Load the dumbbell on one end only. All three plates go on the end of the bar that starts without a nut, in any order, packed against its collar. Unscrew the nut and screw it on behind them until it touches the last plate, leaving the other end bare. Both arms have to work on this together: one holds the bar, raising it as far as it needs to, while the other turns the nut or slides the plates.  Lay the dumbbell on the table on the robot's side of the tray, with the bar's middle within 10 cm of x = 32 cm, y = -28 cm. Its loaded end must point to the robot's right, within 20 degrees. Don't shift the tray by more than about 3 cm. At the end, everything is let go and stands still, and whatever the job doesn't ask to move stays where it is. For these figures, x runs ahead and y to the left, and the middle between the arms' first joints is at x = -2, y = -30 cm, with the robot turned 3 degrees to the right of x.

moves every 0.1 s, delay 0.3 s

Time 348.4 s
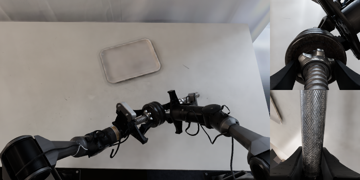C566 R523708323434569530521555419025 L511700314578542547552498415055

R499492504 L503499502569534543500
R499493504 L503499502570534544500
R499493505 L503500501570534544500
R499492505 L503500501570534544500
R499492505 L503499501547523530500
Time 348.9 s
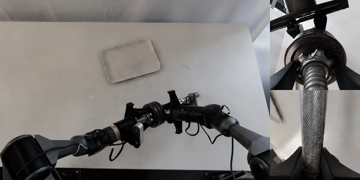C566 R523708323434569530521555419025 L511700314577543548485584448055

R499493505 L503499501524512516500
R499492505 L502499501507504505500
R499492505 L502499501
R499492505 L502499501
R499492504 L502499501
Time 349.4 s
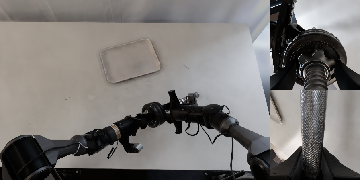C566 R523708323434569530521555419025 L511700314576542549446583513055

R499492504 L502499501
R499492504
R498492504
R498492504
R498492504
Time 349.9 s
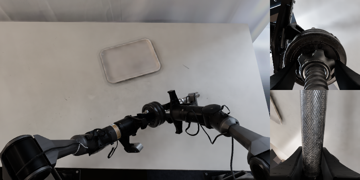C566 R523708323434569530521555419025 L512700314576543549445583513055

R498492504
R498492504
R498492504 L500500500500500499525
R498492504 L500501500500500499525
R498492504 L500501500475488484515
R498492504 L499501500450476468500
R498492504 L499502500430466456500
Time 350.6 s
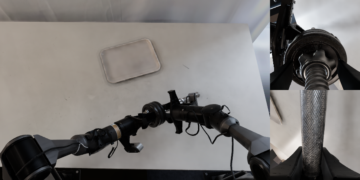C566 R523708323434569530521555419025 L512700314576542549446583513078

R498492504 L499502500424463452500
R498492504 L498503500422462451500
R498492504 L497504500421462451500
R498492504 L497505500421462451500
R498492504 L497505499421463451500
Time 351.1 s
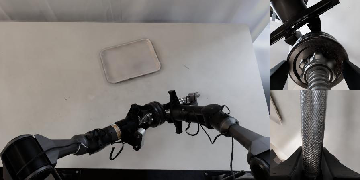C566 R523708323434569530521555419025 L513699314578542546503571430079

R498492504 L497505499421462451500
R498492504 L497504499421462451500
R498492503 L497505499421462451500
R498492503 L497505499421463452500
R498492504 L496505498421463452500
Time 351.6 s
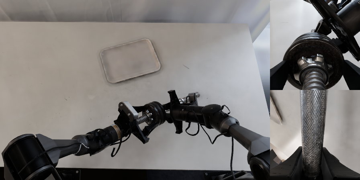C566 R523708323434569530521555419025 L512700315580539546559468426079

R498492503 L496505498421463452500
R497492503 L497505498447475468500
R497492503 L497504499472486484500
R498492504 L497503499491495496500
R498492504 L497503499497498500500
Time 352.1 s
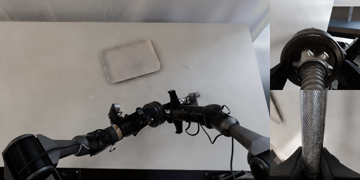C566 R523709323434569530521555419025 L512700314579537548524408532079

R498492504 L497503499
R497492503 L497503499
R497492503 L497502499
R498492503 L498502499
R498492504 L498502499
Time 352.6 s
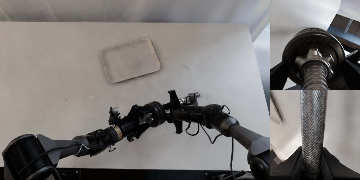C566 R523709323434569530521555419025 L512701314579538549512413548079

R498492504 L499502499
R498492503
R497492503
R497492503
R498492503
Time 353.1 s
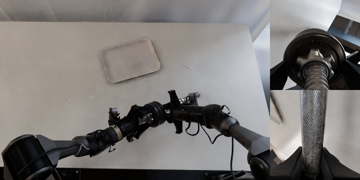C566 R523709323434569530521555419025 L512701314578538549512413549079

R498492504 L500500500500500500495
R498492504 L500500500500500500495
R498492503 L500500500500500500495
R498492503 L500500500500500500495
R497492503 L500500500500500500495
R497492503 L500500500500500500495
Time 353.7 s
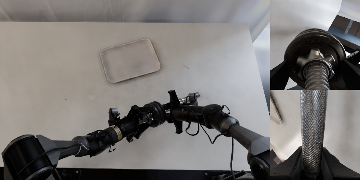C566 R523709323434569530521555419025 L512701314578538549512413548074

R498492503 L500500500500500500495
R498492504 L500500500500500500495
R498492504 L500500500500500500495
R497492503 L500500500500500500495
R497492503 L500500500500500500495
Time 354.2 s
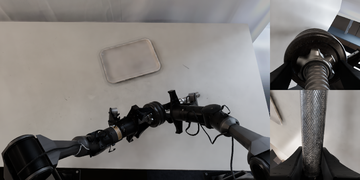C566 R523709323434569530521555419025 L512701314578538549512413548065

R498492503 L500500500500500500495
R498492504 L500500500500500500495
R498492504 L500500500500500500495
R497492503 L500500500500500500495
R497492503 L500500500500500500495
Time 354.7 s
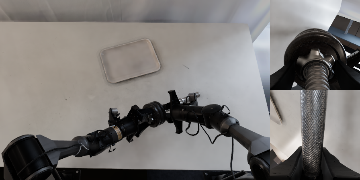C566 R523709323434569530521555419025 L512701314578538549512413548056

R498492503 L500500500500500500495
R498492504 L500500500500500500495
R498492504 L500500500500500500495
R498492503 L500500500500500500509
R497492503
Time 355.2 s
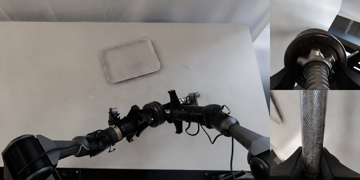C566 R523708323434569530521555419025 L512701314578539549512413548053

R497492503 L500500500520510512500
R498492504 L501499501540519524500
R498492504 L501499501559529536500
R498492504 L501499501568533542500
R498492504 L501499501573535545500
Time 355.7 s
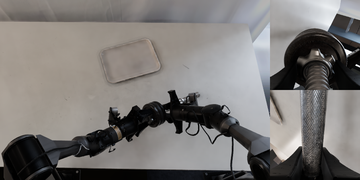C566 R523708323434569530521555419025 L512701314579539548525409532053

R498492504 L502499501575536546500
R498492504 L501498501575536546500
R499492504 L502498501575536545500
R499493504 L502499502570535543500
R499492504 L503499502566533540500
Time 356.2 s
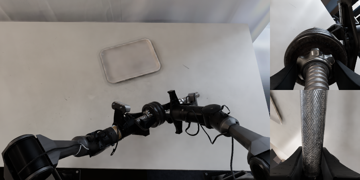C566 R523708323434569530521555419025 L511701314578541546561459433053

R499492504 L503500501567533541500
R499493504 L503500501570534543500
R499492504 L503500501573535545500
R499492504 L502501501574536547500
R498493503 L500503502578537550500
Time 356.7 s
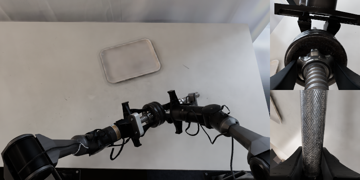C566 R523708323434569530521555419025 L512700314578542547520554418052

R498494502 L499503503578536550500
R498494501 L498501506551523532500
R498494501 L500498506526511515500
R498494500 L501497505507502503500
R498494500 L501497504
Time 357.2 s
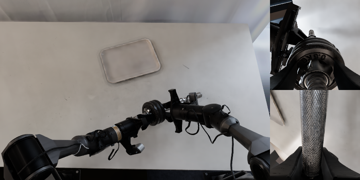C566 R523708324434569531518555418025 L512701313577543547443580521052

R498495501 L501497505
R498494501 L501497505
R498494501 L501497504
R498494501 L501499502
R499494501
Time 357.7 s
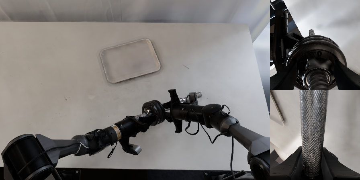C566 R523708324434569531519555419025 L512701313577542548441576528052

R499494501
R498494501
R498494500
R498494501
R498494501 L499499502500501500530
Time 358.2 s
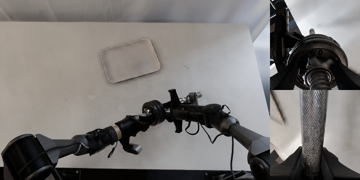C566 R523708324434569531518555419025 L513701314577542548441577527052

R498494501 L497499504500502500530
R498495500 L498500502474490484518
R498494500 L499501498448478469500
R498494501 L500502497428468457500
R498494501 L500502496421465453500
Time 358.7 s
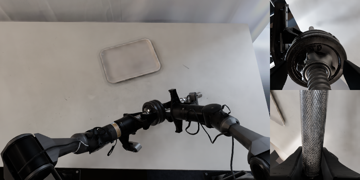C566 R523708325434569531518555418025 L512700316577542548444580521081

R498495501 L501501496420464452500
R498494501 L500502496420463451500
R498494501 L500502496420463452500
R498494501 L499503497419463452500
R498494501 L499504495419463452500
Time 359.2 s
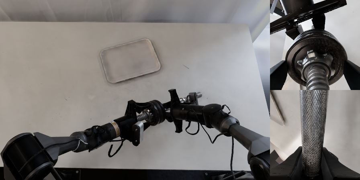C566 R523708324434569531519555419025 L512700316579542545513560421081

R498494501 L500503495419462451500
R498494500 L500502495419462451500
R497494500 L499502495419462451500
R497494500 L499502496419463451500
R497494500 L500502495419463452500
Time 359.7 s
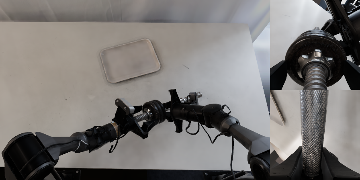C566 R523708325434569532518555419025 L511700316580540545560441446081

R498494500 L500502495445475468500
R498494501 L500502496472488484500
R498494501 L500501496492497496500
R498494501 L500500496
R498494501 L500500496
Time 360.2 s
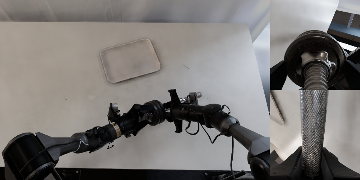C566 R523708324434569531519555419025 L511701316579538547517412544081

R498494501 L500500496
R498494501 L499501497
R498494501 L499501497
R498494501 L499501498
R498494501 L499502498
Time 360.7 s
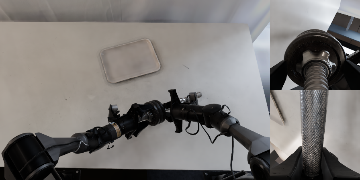C566 R523708324434569531519555419025 L512701316580538547516412545081

R498494501 L498502499
R498494501 L499502499
R498494501
R498494501
R498494501
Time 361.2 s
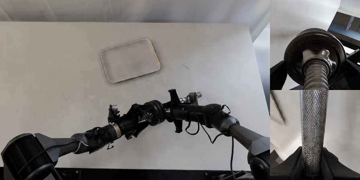C566 R523708324434569531519555419025 L511701315580538547517412544081

R498494501 L500500500500500500495
R498494501 L500500500500500500495
R498494501 L500500500500500500495
R498494501 L500500500500500500495
R498494501 L500500500500500500495
R498494501 L500500500500500500495
R498494501 L500500500500500500495
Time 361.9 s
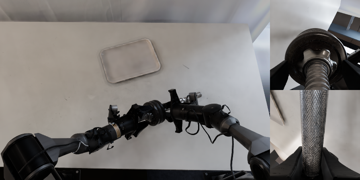C566 R523708324434569531519555419025 L511701315580539547517412544075

R498494501 L500500500500500500495
R498494501 L500500500500500500495
R498494501 L500500500500500500495
R498494501 L500500500500500500495
R498494501 L500500500500500500495
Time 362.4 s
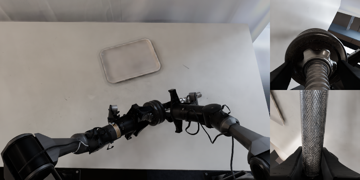C566 R523708324434569531519555419025 L511701315580539547517412544066

R498494501 L500500500500500500495
R498494501 L500500500500500500495
R498494501 L500500500500500500495
R498494501 L500500500500500500495
R498494501 L500501500500500500495
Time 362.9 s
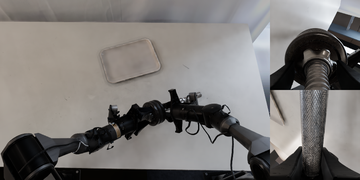C566 R523708324434569531519555419025 L511701315580538547517412544058

R498494501 L500501500500500500495
R498494502 L500501500500500500495
R498494501 L500501500500500500509
R499494501
R499494502 L501500501520510511500
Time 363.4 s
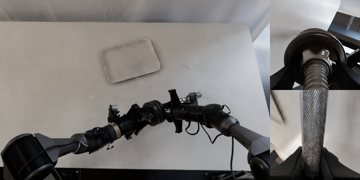C566 R523708324434569531519555419025 L511701315580538547517412544056

R498494501 L502499502540520523500
R498494501 L502499502556528533500
R498494501 L502499502562530536500
R498494501 L502499501568533539500
R498494501 L502498502573535541500
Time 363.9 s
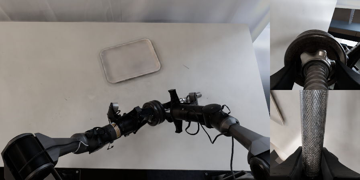C566 R523708324434569531519555419025 L511701316580539546538408511055

R498494502 L502498501553526530500
R498494502 L503500500530515518500
R498494502 L502501500511506506500
R498494502 L502500500503502502500
R498494502 L502500500
